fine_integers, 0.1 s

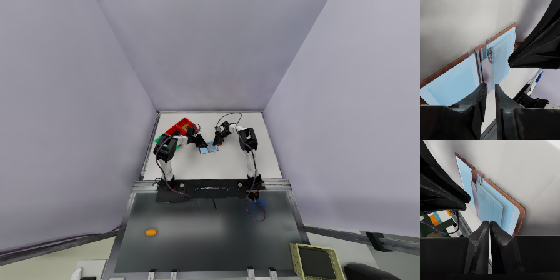R 355 -31 27, -19 79 -58, 14 -56 -82, 0. L 336 39 33, 19 -75 -64, 15 -62 77, 13. Camera -162 13 954, 51 -1 -86, -1 -100 0
35501,-3097,2664,-21749,-2610,1360,0,33580,3870,3274,22464,2753,1397,1291

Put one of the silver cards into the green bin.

35233,-4096,-136,-22559,-2678,1478,0,33197,3777,1750,22706,2901,953,1263
